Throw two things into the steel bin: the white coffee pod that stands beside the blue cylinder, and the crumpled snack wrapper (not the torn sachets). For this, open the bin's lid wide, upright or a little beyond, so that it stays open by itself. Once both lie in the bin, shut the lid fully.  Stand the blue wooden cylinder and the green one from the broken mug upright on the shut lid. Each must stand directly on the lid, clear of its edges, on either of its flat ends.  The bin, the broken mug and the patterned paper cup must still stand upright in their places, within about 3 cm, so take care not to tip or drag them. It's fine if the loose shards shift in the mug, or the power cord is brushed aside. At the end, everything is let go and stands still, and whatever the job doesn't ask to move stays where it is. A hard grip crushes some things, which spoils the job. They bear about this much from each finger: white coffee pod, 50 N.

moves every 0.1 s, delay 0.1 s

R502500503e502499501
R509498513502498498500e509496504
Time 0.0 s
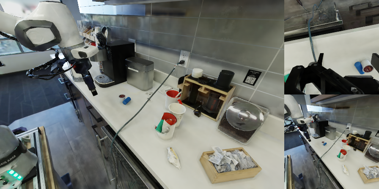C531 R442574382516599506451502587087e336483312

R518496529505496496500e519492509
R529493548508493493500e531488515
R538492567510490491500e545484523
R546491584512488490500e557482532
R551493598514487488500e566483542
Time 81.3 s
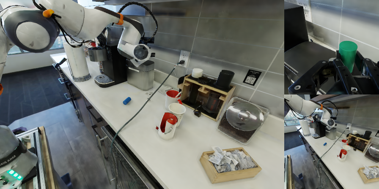C531 R507557491510529595599500489030e411503364

R500512499
R501512500
R502511500
R502509501
R503506502
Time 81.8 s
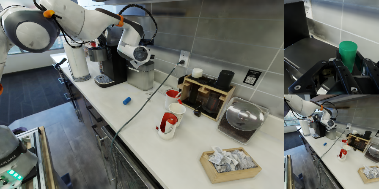C531 R506560491509530595599502490030e411503364

R504504502
R504503502
R504503502502501498525
R504503502502501498525
R504503502502501499525
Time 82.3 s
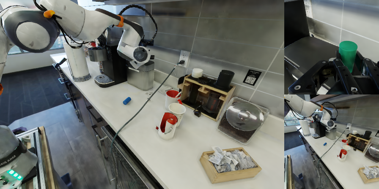C531 R506561491510530595599501490037e411504364

R503502502501501499518
R503501502501500500509
R503499501
R503498501
R503497501
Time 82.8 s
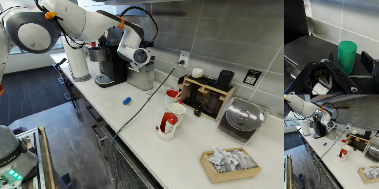C531 R506562491510529595599501489055e412504364

R502497502
R502498502
hold
hold
R498497486495500501500
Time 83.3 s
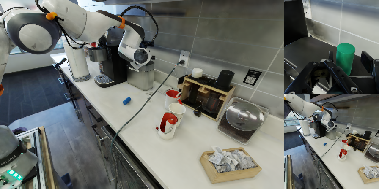C531 R507561491510528595599501489055e412504364

R496493471489500501500
R495492465487500502500
R489491455482501504500
R482495448478501506500
R479498453480501506500
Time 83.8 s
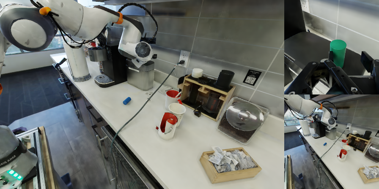C531 R509559483510541591599500489055e410501362

R474506454478502508500
R469514456476502510500
R466522456473503512500
R466525457472504512500
R466526458471505512500
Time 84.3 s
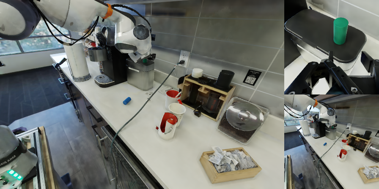C531 R504563471507565576599505487055e403495359

R467527459471506512500
R467528459471507512500
R468528460472507512500
R469528460472508511500
R470527460471508510500
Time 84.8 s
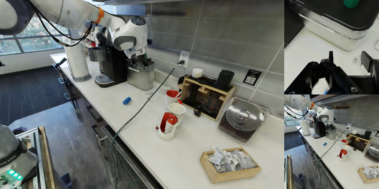C531 R495575461501587549597511478055e400493360

R472527462471508509500
R474526464471509508500
R477527466471509508500
R479528467471509507500
R482531468470509506500
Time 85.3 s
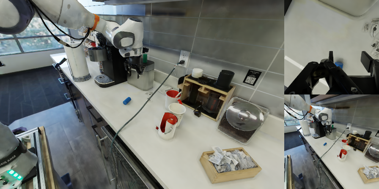C531 R485587450493598517594512467055e398495364

R483532469470509505500
R484533470471508504500
R486532473474508502500
R490527475478507501500
R495516481484505500500e495514522
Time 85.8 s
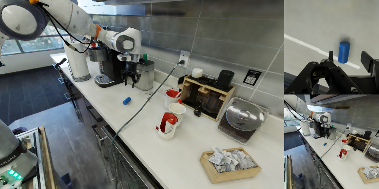C531 R477601441487598487590506457055e400500372

R497511483488504500500e492510519
R498507485491503499500
R496507489494503500500
R495506490495503500500
R495505490496503501500
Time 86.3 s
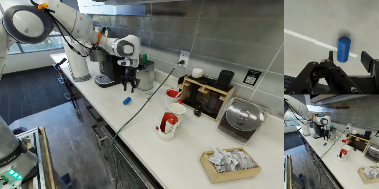C531 R477608438488597478589501455055e399504378

R495504490496503501500e490501509
R495503490497503500500e488501510
R494503490497502500500
R493503491497501501500
R494501490
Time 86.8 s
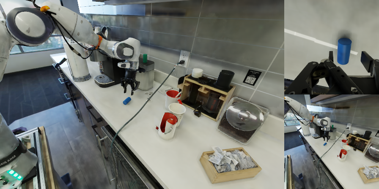C531 R476611437487596476588500453055e398506380

R495499490
R496496490e492496502
R496494491e491496501
R495494492
R494495493
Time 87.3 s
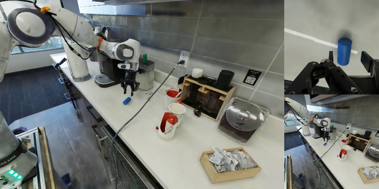C531 R476612436487596475588499452055e397507382

R495496495
R496497496
R497497497
R498497498
R498497499
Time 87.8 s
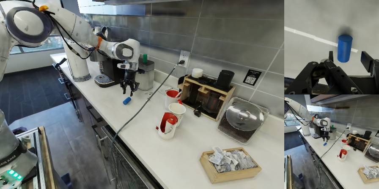C531 R476611434486596474588500453055e396506382

R498498500
hold
hold
hold
hold
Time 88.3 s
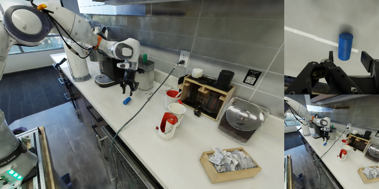C531 R475611434486596474588500452055e395506382

hold
R500509499498499500500
R499516496497499501500
R499516497497499501500
R500520496496499501500
R502520497496499501500e499516516
R502520497496499501500e498517517
R503518498496499501500
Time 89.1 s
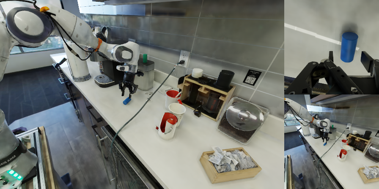C531 R473616432483594472588501453055e395507383

R504516498496499500500
R504514499496499500500
R505512499497499500500
R506512499497499500500e498517515
R506510500497499500500e496516515
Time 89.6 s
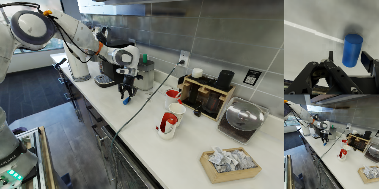C531 R472620431482593469588502453055e394510386

R507508500497499499500
R507506502497498499500
R507504503
R507503503
R508502503499499499460
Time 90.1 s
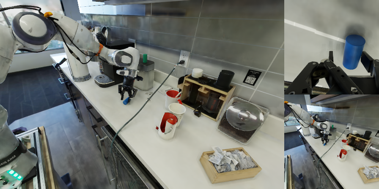C531 R471621430482593468589501454055e393512388

R507502503499500499460
R505502502499500499460
R503502502499500500460
R501501501499500500467
R500501501500500500470
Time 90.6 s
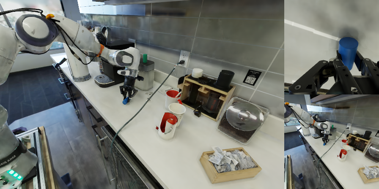C531 R473622431483593467589500454029e394514389

R500501500500500500470
R500501499500500500470
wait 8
R501484505503500499490
R502467511506500498490
R503450524513500495490
R502436536520499492490
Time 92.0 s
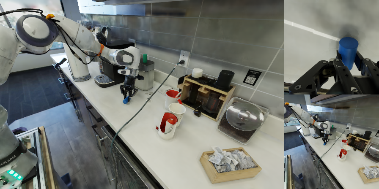C531 R475618433484594469589500454029e393512388

R500432543525499490490
R496435543528499489490e470451466
R493442540528499490490e470454465
R491448537528499490490
R491453536528499490490
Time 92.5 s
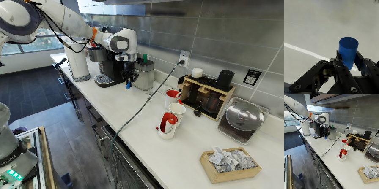C531 R478596451499600498590500456029e387501380

R491454535528499490490
R491454535528499490490
R491453535528499490490
R490453536528499490490
R490453537528498490490
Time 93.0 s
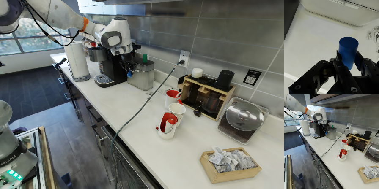C531 R479580466513594531590501457029e382492372

R490454537528498490490
R491454537527498489490
R493455537527499489490
R496455537526499489490
R498462530522500490490
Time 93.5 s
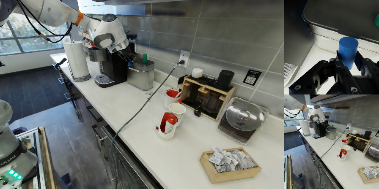C531 R479565483524576560592503460029e380489368

R500468523518500491490
R501471520516500492490
R503471520515500493490
R505472522514500493490
R508473524514501493490
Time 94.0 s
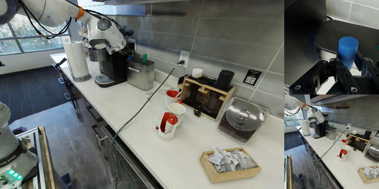C531 R478557492529560575592503462029e381490369

R510476526514501492490
R511479528513502492490
R514488529512502493490
R517495530510502493490
R519500529509503494490
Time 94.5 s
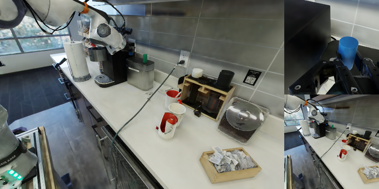C531 R479552501531545584593503464029e383493373

R519503527508503494490
R517502523507503495490
R514503517505502497490
R511503512503502498490
R508503508
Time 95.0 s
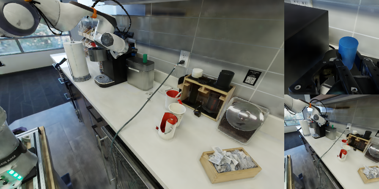C531 R484556508535538586593501462029e387499379

R505502506
R504502505
R504503505
R504502504
R503500503
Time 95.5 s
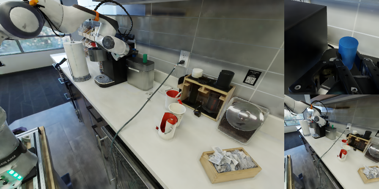C531 R485559509535537586592500462029e388501381

R503498503
R502495502
R502494502
R502494502
R502494502
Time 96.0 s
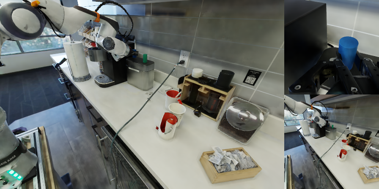C531 R485560509535537586592500462029e388502382

R502496501
R501498501
hold
hold
hold
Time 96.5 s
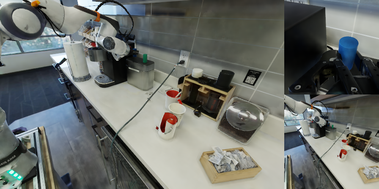C531 R486558510536536586592501462029e388502382

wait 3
R500504499
R500508499
R500512500
R500514500
R500511500
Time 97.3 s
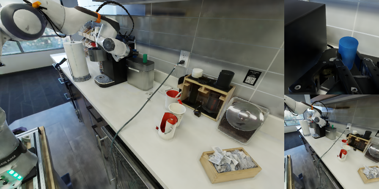C531 R485561510536536586592501461029e388503382

R500506500
hold
hold
R501498500501500500526
R501499500500500500526
